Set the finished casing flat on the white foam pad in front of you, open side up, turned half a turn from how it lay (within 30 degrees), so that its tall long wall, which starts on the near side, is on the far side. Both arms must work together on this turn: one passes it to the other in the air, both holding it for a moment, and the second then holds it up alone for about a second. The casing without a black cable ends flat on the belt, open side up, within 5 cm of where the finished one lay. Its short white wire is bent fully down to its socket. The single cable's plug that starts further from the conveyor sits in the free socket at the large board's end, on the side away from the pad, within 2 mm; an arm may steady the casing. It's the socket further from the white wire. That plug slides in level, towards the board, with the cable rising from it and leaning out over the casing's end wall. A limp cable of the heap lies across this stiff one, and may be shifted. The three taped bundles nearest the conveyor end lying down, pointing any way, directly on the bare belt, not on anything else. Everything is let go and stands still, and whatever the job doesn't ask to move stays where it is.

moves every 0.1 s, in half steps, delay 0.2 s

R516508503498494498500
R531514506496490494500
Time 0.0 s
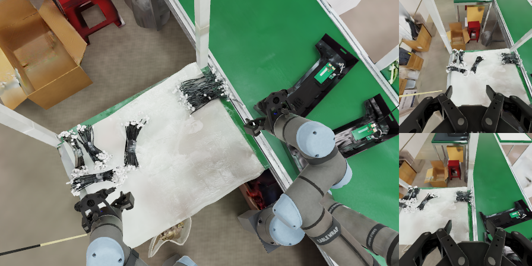C578 R545745320474585545586499551087 L433749252476588541587501549087

R573534517491476487500
R612552524486464479500
R649570533482452473500
R677580537480444469500
R693586540478438468500
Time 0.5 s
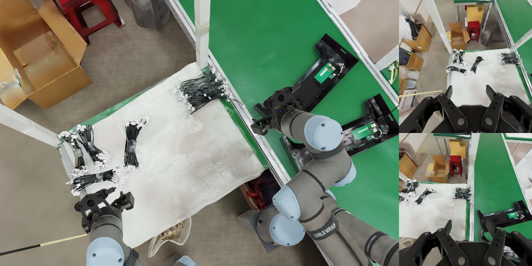C578 R555750322476589539580496560087 L433749252476588541587501549087

R701590539477436466500
R706592541475434466500
R710592541475434464500
R707594537477434464500
R707596533477434466500
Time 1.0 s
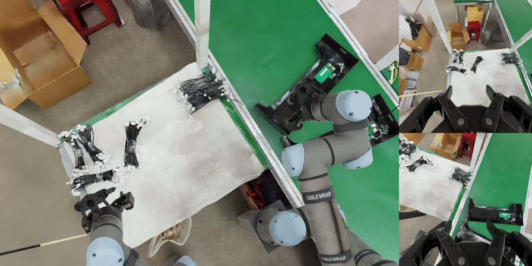C578 R584763328483596521555492583087 L433749252476588541587501549087

R700600517481434465500
R691602506484436467500
R679608483490438467491
R668612467496440468491
R654620442502442470484
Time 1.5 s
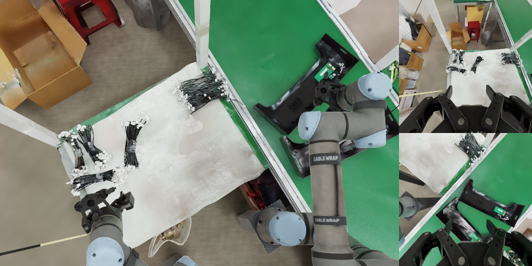C578 R614778332497600507523493597087 L433749252476588541587501549087

R643624423506444471484
R627630398512446475478
R616632381518448477484
R606634366522450478477
R600636354525450480481
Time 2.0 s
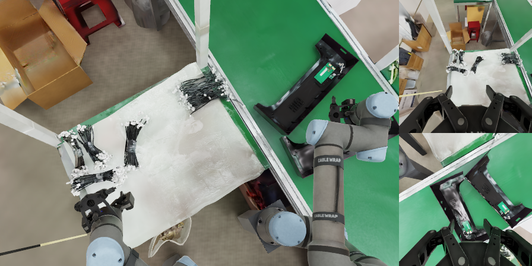C578 R636797322509599511492490599071 L433749252476588541587501549087

R588628359525454482478
R578618368525458482484
R560594393519466487485
R546572416515474489491
R530546446510484493494
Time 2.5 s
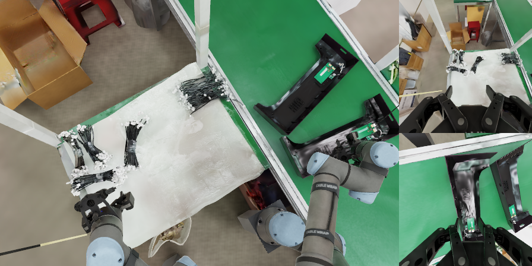C578 R650816302513596526467479592050 L433749252476588541587501549087

R518528467506490496500
R509514483504496498500
R503506492
R502502496
hold
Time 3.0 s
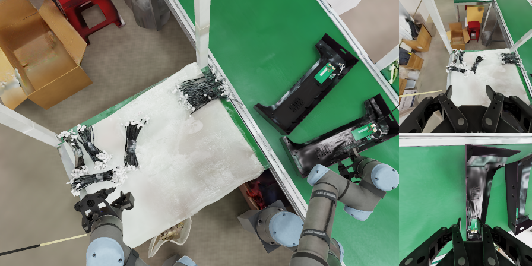C578 R653821295514594531460477589043 L433749252476588541587501549087

hold
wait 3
R502512506
R505522510
R513556519
R520584527
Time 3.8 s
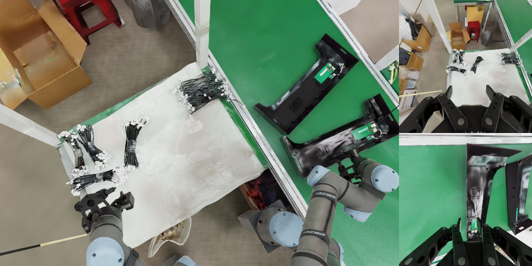C578 R654822295514594532460476589043 L433749252476588541587501549087

R527610536498498500495
R531628540498498500495
R529626540498498500487
R525620536500500500487
R518596529500500500485
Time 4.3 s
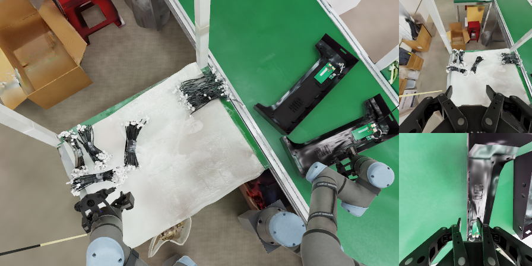C578 R657836300514594531460477589042 L433749252476588541587501549087

R512576521500500500488
R507550514500500500491
R503530508
R502516504
R500508502
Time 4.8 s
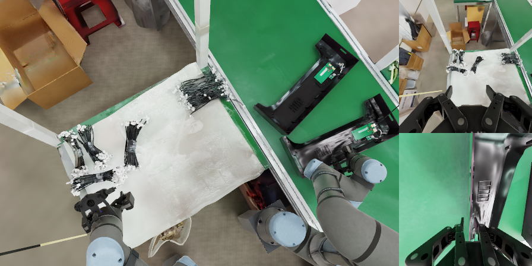C578 R660848304514594531460477588026 L433749252476588541587501549087

R500502500500500500473
R498498498500500500473
R498498498500500500473
hold
R500496500500500500480
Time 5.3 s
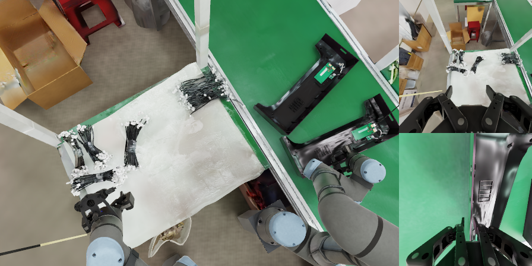C578 R660849304514594531460477588020 L433749252476588541587501549087

R500498500498500500494
hold
hold
hold
hold
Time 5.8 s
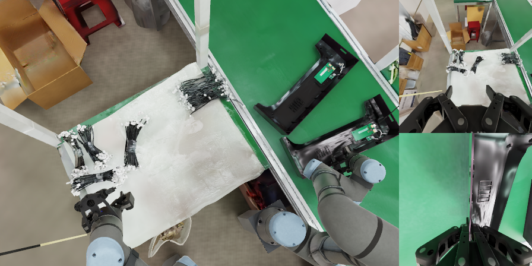C578 R659849303514594531460477589004 L433749252476588541587501549087

hold
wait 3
R504488496
R508476493
R513446487
R519420481
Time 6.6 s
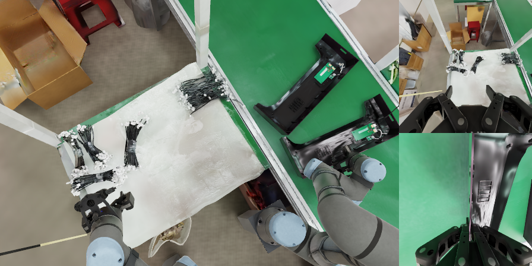C578 R660848304514594531460477589004 L433749252476588541587501549087

R519388481
R517364483
R508364501500486500496
R501370518500474500496
R492400549500450500496
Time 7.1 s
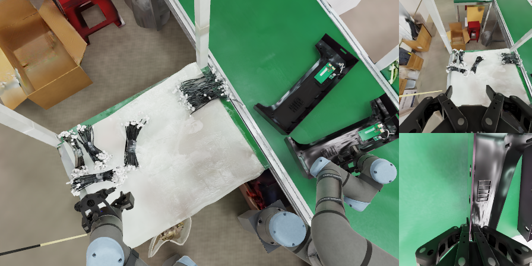C578 R662833302514594531459477588004 L433749252476588541587501549087

R485428573500430500496
R479454596500414500496
R476472612500402500496
R469484619500396500496
R461488623500392502496
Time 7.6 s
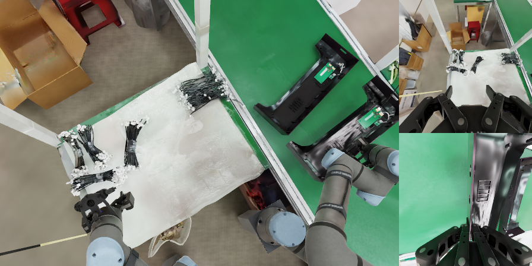C578 R661821311504594534434477571004 L433749252476588541587501549087

R447492620500390502496 L506504506498496498500
R434492617500390502496 L511510513496494496500
R414494613500388500496 L526522532489484489495
R398494608500388500496 L540532547483476483495
R377494603500388500496 L553542562478468478491
